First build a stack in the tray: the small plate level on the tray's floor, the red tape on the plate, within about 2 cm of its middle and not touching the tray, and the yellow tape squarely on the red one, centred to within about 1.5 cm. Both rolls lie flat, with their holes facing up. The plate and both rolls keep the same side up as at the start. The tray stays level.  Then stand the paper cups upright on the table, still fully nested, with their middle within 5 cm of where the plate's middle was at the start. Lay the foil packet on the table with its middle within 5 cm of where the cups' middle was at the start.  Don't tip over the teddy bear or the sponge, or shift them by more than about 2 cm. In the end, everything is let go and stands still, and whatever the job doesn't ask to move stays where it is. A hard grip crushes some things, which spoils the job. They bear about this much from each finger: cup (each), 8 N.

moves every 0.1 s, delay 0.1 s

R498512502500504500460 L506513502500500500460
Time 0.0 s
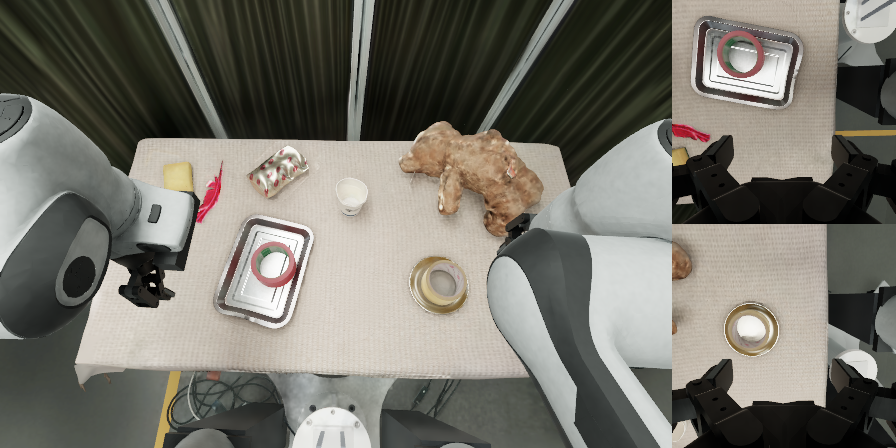C567 R563635282500600496491496400085e554548167 L436634290500600498493498400085e430549174

R496523504501507500460 L512526504500499500460
R494536506501511500460 L518539507500499500460
R491546506500513500465 L523550507500499500463
R490551506499514500475 L526554507499498499472
R493540504499511500485 L521543505499498499481
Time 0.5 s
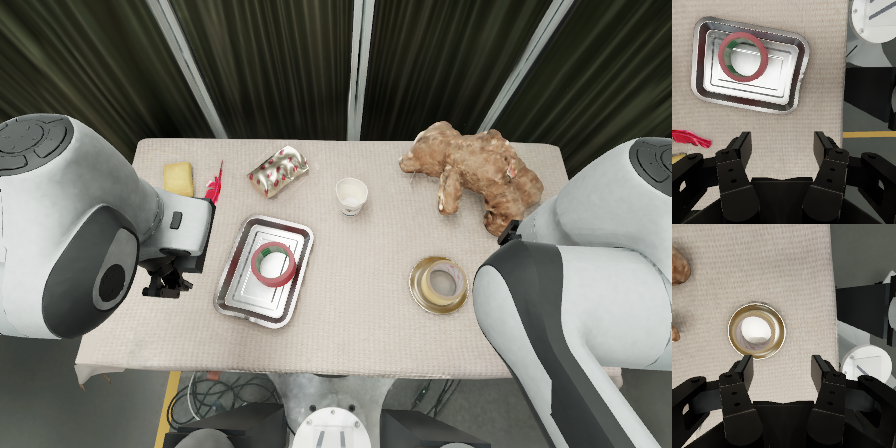C567 R562643284500600499483499402046e554547170 L440642292499600499493499400050e431547177

R494540504499512501495 L521541506499498499490
R494540505499513501500 L521542507
R494544507500514501500 L524546508
R495537505499511500500 L520539505
R495539504499512500500 L521542505499497499500
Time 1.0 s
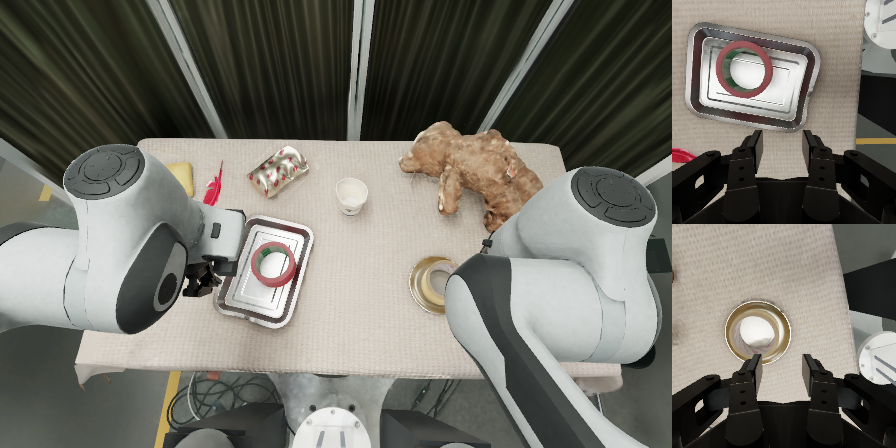C567 R559656286500600499470499405036e554545178 L446656295499600500493500400036e432544187

R495541505499513500500 L522543506499497499500
R494545506500514500500 L524548507500497499500
R495538504499511500500 L520540504499497499500
R495540504499512501500 L520543504499497499500
R495540505499512501500 L520542505499497499500
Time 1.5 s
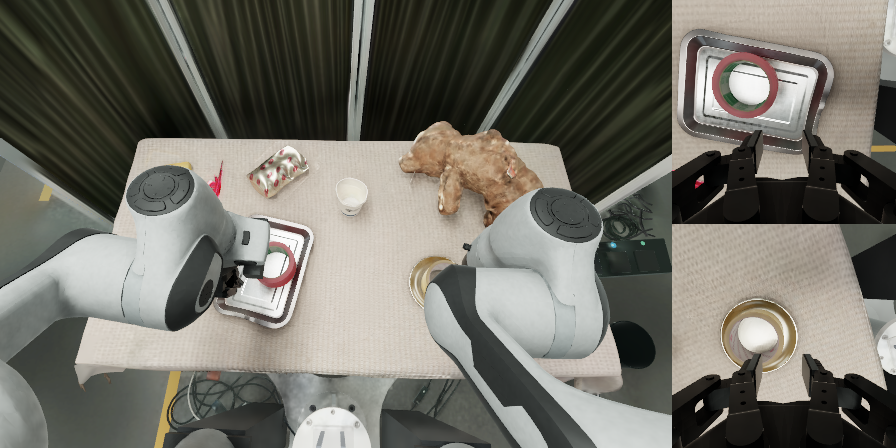C567 R557668288500600500458500409036e553542189 L452668297499600500494500400036e434542200

R495540505499513501500 L521542506
R495539504499512501500 L520540504
R496529502499508501500 L515530503
R497525502499507500500 L513526504
R498521502499507500500 L512522505
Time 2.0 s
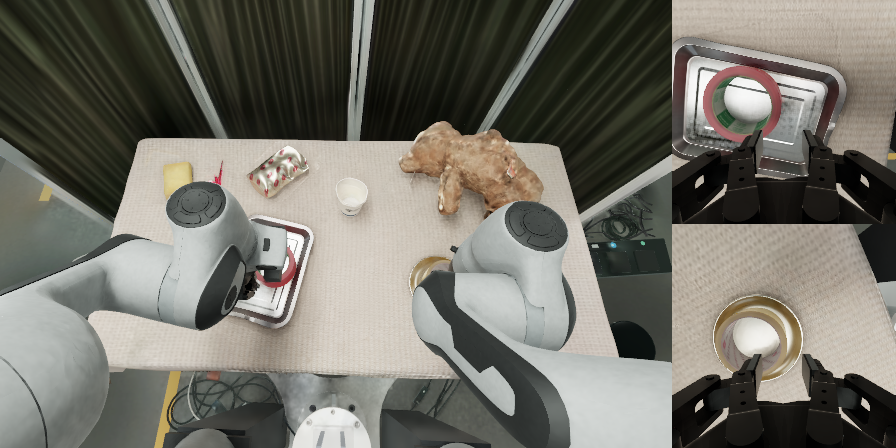C567 R555679290499600501448500415036e554541200 L457680298500600500495500400036e436541213

R498519502499506500500 L512520506
R498518501499506500500 L512519506
R499517501499505500500 L511518505
R499516501499505500500 L510517505
R500515501499504500500 L509516505
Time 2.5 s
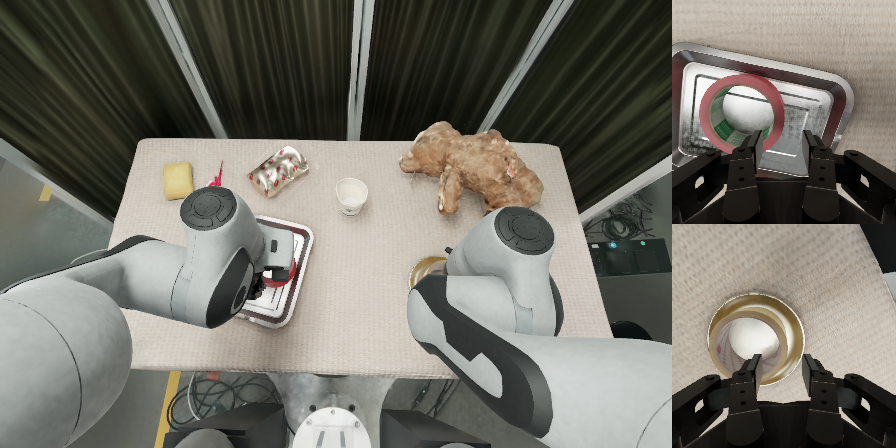C567 R554683291499600501443500418036e554541206 L459685299501600499496499400036e437542219

R500515501499504500500 L509516505
R500513501500503500500 L508514504
R500511501 L507512504
R500509501 L505510503
R500507500 L505508503
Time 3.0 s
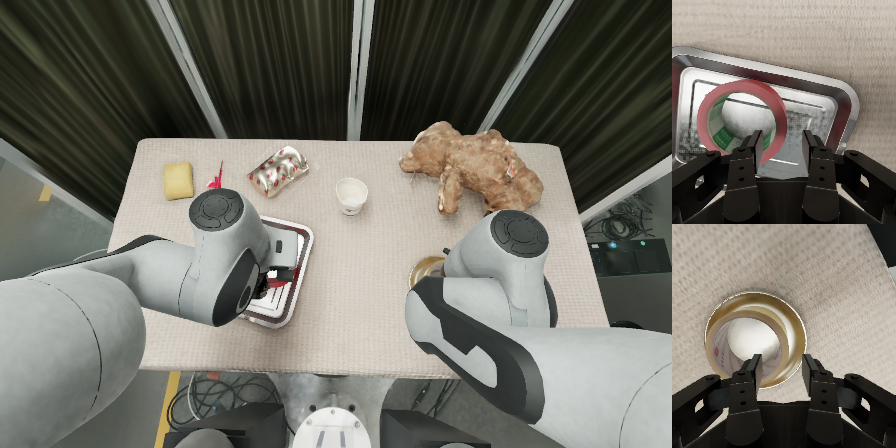C567 R554686291499600501441501419036e554541209 L461688300501600499496499400036e438542223

R500507499 L504507503
R501506499 L504506503
R501506499 L504506502
R501504500 L504506502
R501503500 L503504501
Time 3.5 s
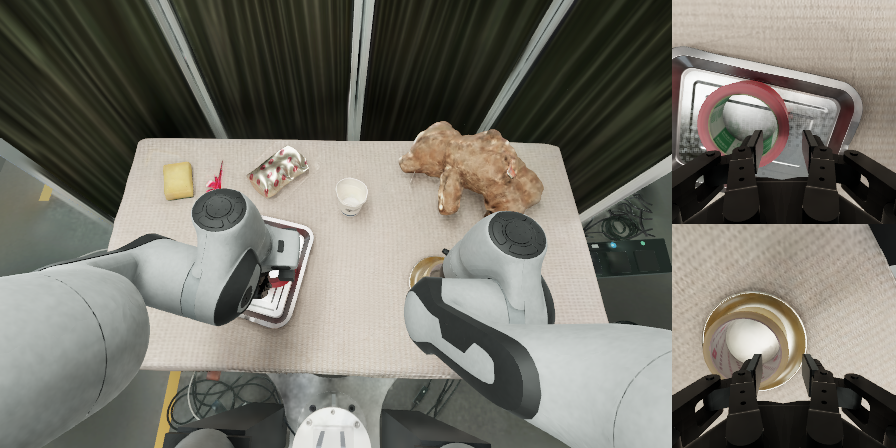C567 R554687291499600501440500420036e554542211 L461688300500600499497499400036e438543225

L501503501
hold
hold
R500498501 L499498500
L499498500
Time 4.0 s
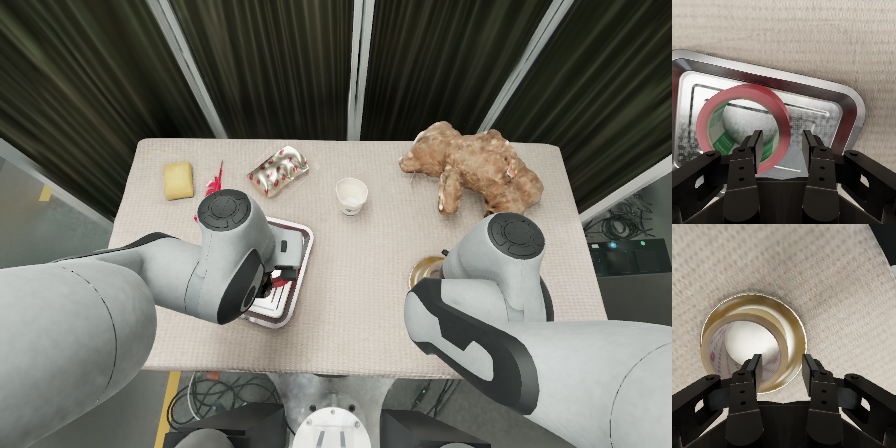C567 R554688291499600501440500420036e554542212 L462690301500600499497499400036e438543227

L499498500
L499498499
L499498499
L498498499
L498498499
L498498499
L499498499
L499498499
L498499499
L498499499
L498500498
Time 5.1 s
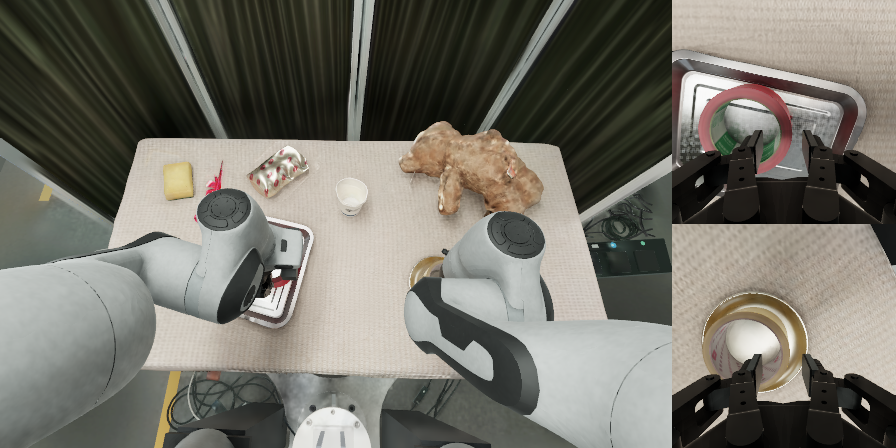C567 R554688291499600501440500420036e555542212 L462689301500600500497500400036e438543227

L498500498
L498500498
R499508499 L498509498
R499515498 L498516498
R499521498 L498521498
R499523499 L499523500
R499524499 L500524502
R500522500 L501522503
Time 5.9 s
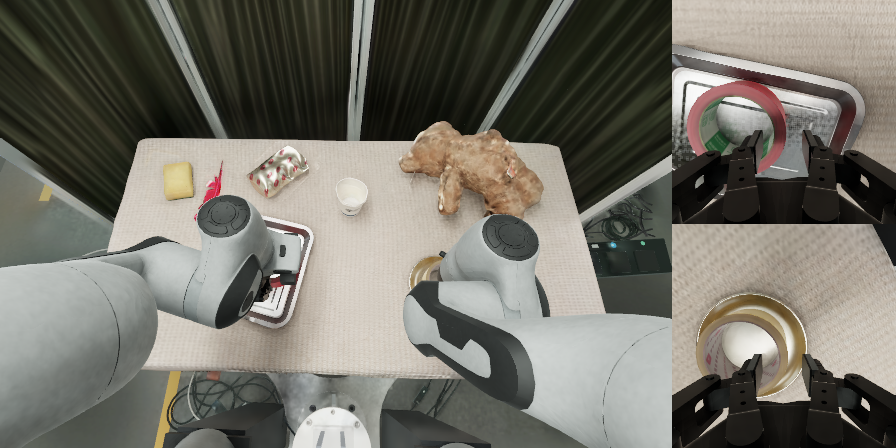C567 R554691291500600500440500420036e555542215 L461692299500600499496499400036e439544229

R500520501 L502521504
R500518501 L503519505
R500517502 L503518505
R500517502 L503518505
R501515502 L503516506
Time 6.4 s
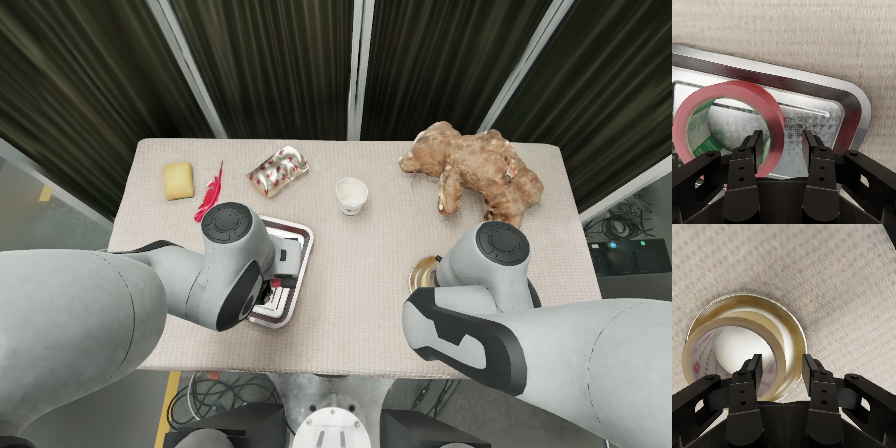C567 R553696290500600500440500420036e556543220 L460697299500600499496499400036e439545233

R501512502 L503514506
R501509503 L504511506
R501507503 L504509506
R502506504 L504508507
R502506504 L504507507
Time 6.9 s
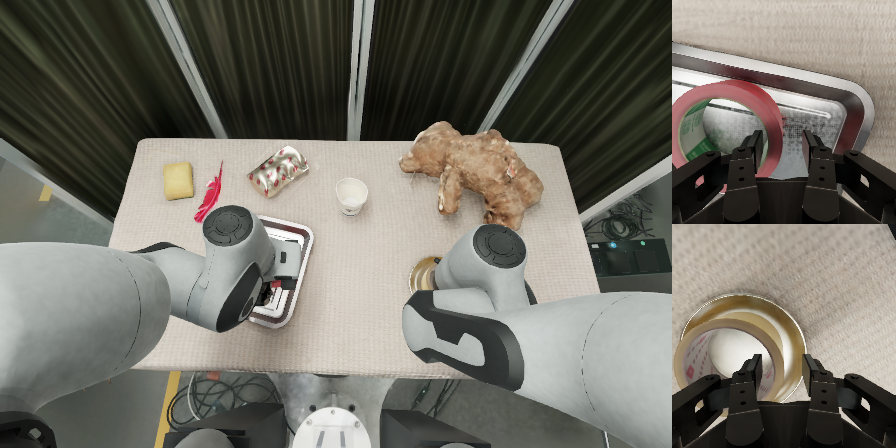C567 R553697290500600500440500420036e557544223 L460699299500600499496499400036e439546236

R501506503 L504507506
R501505502 L503506505
R501503501 L502504503
L501501502
hold
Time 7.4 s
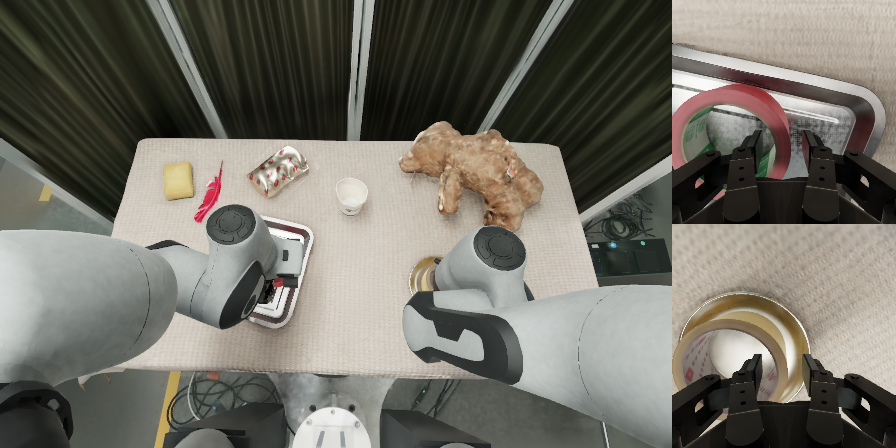C567 R553699291499600501440500420036e557545225 L461701300500600499497499400036e440547239

L500498500
L499498499
L499498498
L499498498
L499498498
L499498498
L499498498
L499498498
L499498498
L499498498
L499498498
L499498498
L500499498
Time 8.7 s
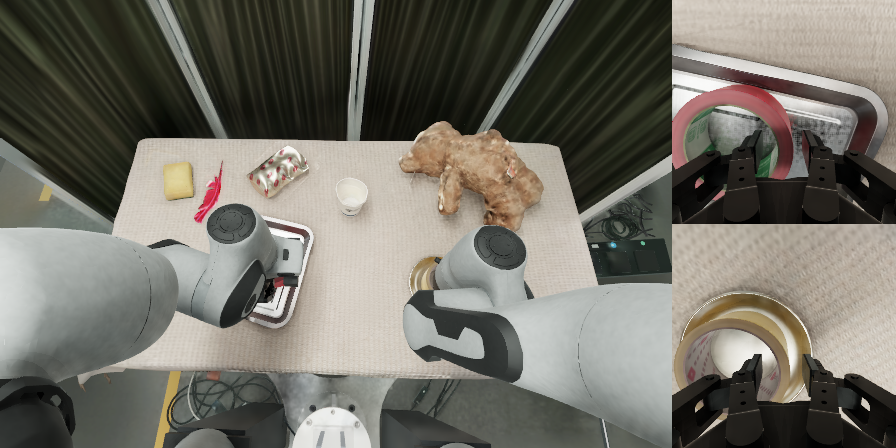C567 R553699291499600501440500420036e557545226 L461701301500600499497499400036e440547239

L500499499
hold
hold
hold
hold
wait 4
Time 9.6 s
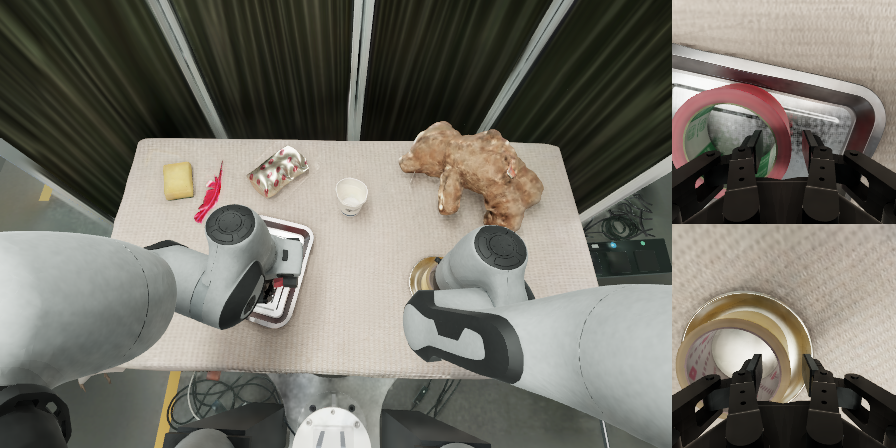C567 R554699291499600501440500420036e557545225 L461700300500600500497500400036e439547238

hold
hold
hold
R499500500499500500464 L501500500500499500464
R499500500499500500464 L500500500500499500464
R499499501500500500468 L501500500500499500467
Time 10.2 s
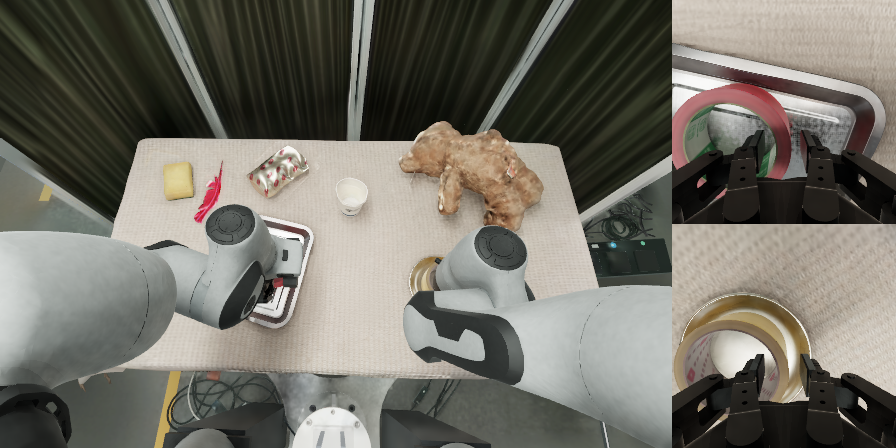C567 R554699290499600500440500420027e557544225 L461700300500600500497500400028e439547238

R499499502500500500478 L501500500500500500476
R499499502500500500488 L500500500500500500485
R499499502500501500490 L500500500500500500486
R499486502500501500490 L499485500500500500486
R499472503500501500490 L499470500
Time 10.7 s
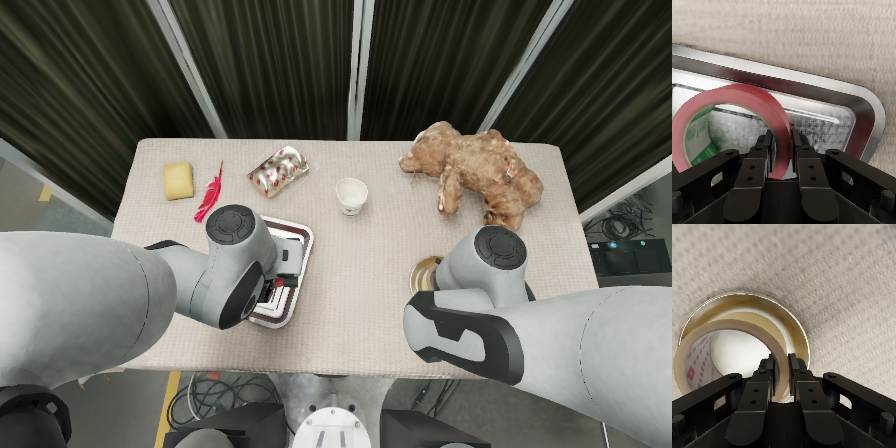C567 R554699290500600500440500420011e557544224 L461700300500600499497499400014e439546237

R492467513501504500490 L486463501
R484467524501507500490 L473460503
R477472530501510501490 L462464503
R472484535501513501490 L451475501
R470494538500515501490 L447485499
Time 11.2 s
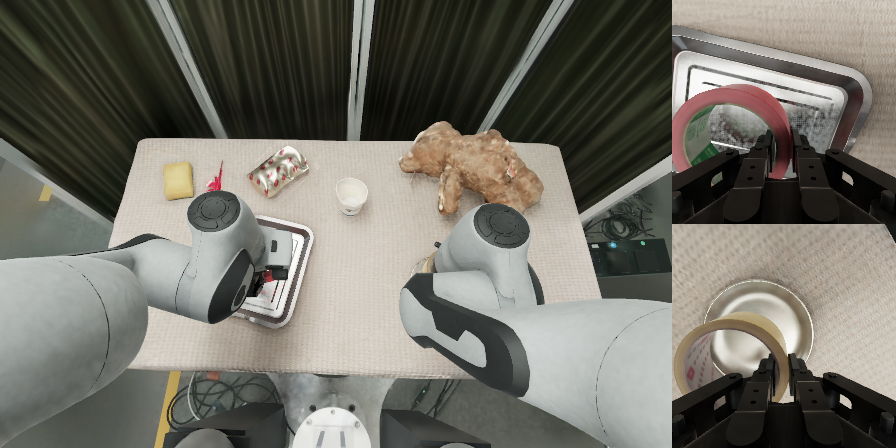C567 R551689296501600501436501423011e555543217 L455691301499600499498499400014e437543228

R469502540500516502490 L446492499
R475507532499513501490 L459496498
R476511534498513501490 L460496499
R475512536498514501490 L460496500
R472511542498515501490 L454495501
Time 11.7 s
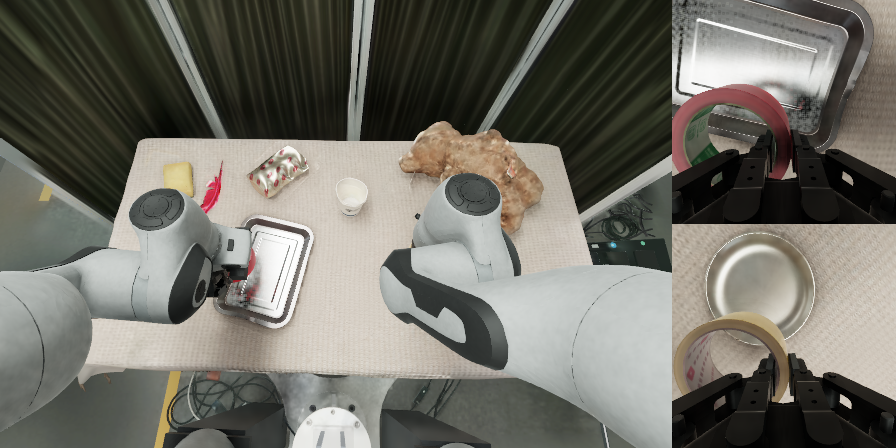C567 R542686307500600502425502433011e554544222 L438689301499600499499499400014e434542223

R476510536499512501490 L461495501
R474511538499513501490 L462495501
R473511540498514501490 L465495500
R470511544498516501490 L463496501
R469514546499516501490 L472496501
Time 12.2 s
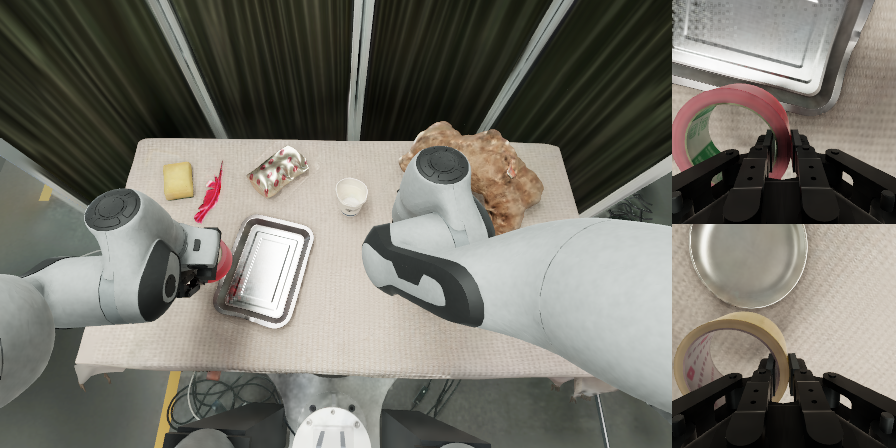C567 R533686318500600502416501445011e554547232 L425688301500600499499499400012e431542223

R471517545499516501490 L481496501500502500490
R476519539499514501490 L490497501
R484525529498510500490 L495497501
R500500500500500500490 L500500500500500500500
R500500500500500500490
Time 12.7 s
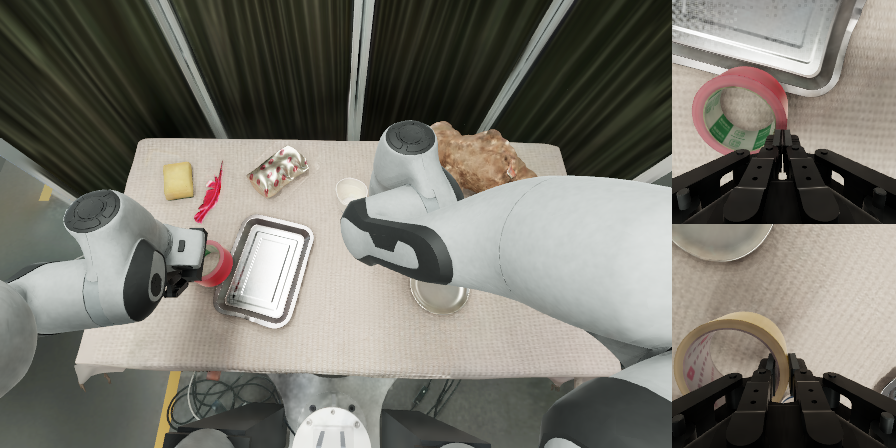C567 R525689329499600501409500458011e552552241 L420688301500600500500500400001e430542223

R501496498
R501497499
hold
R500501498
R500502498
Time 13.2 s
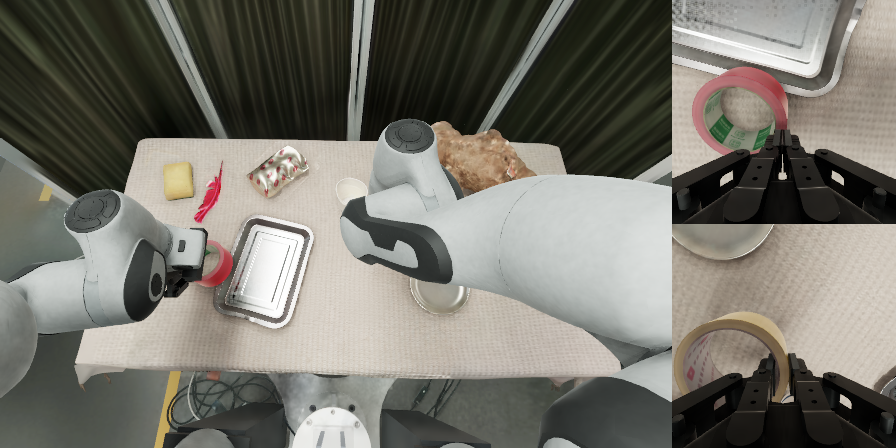C567 R525688330500600502410501457011e552552241 L420688301500600500500500400001e430542222

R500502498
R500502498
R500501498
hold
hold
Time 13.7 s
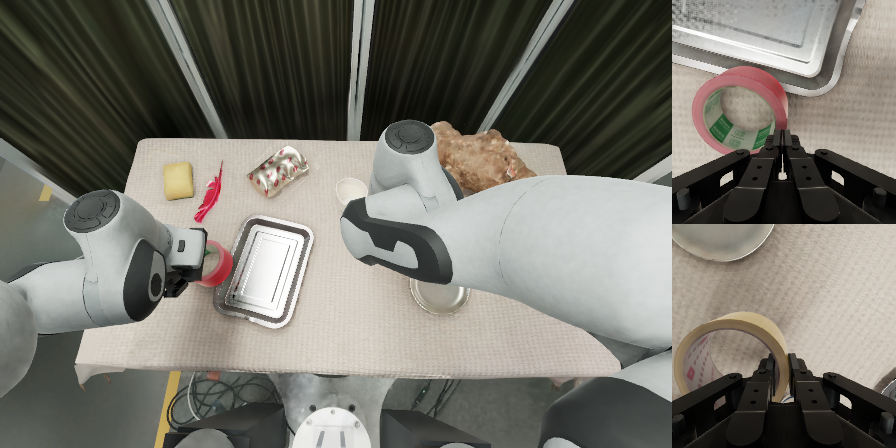C567 R525688329500600501410500457011e552552241 L420688301500600500500500400001e430542223

hold
hold
hold
R498509504500502500490 L501500501499500497535
R497516506 L501499501498501494535
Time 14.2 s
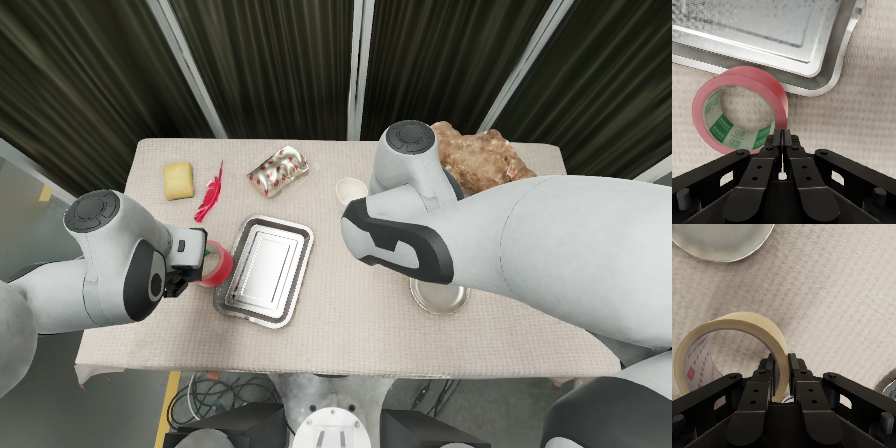C567 R525688329500600501410500457011e552552242 L420688301500600500500500400003e430542222

R497519508500503500490 L501499502498501494532
R496524510500503500490 L500498504497502491524
R496525512 L500498505497502490515
R496523514500502500490 L500498505496503490506
R496521515 L501500506497503491500
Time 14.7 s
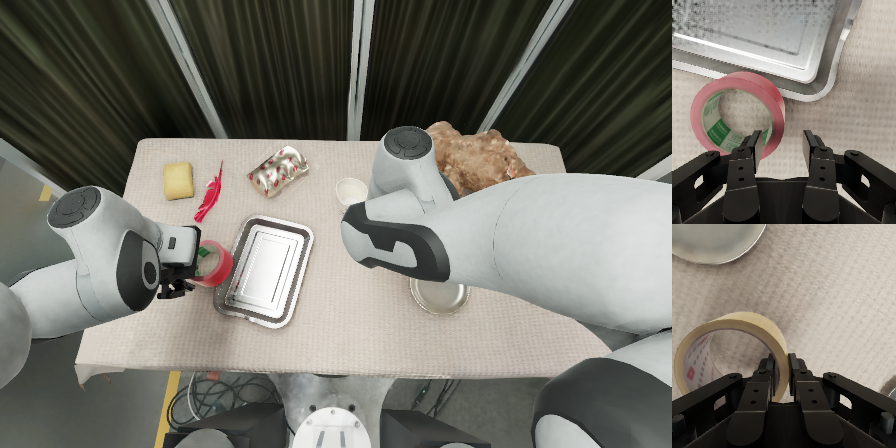C567 R524692328499600500408499460011e552553244 L420687300509600497500497400036e430542222

R497516515 L501501506498502493500
R497515514 L502503506498502493500
R497516513 L502504506497502493500
R497517512 L501504506497503492500
R497517512 L501504507497503493500
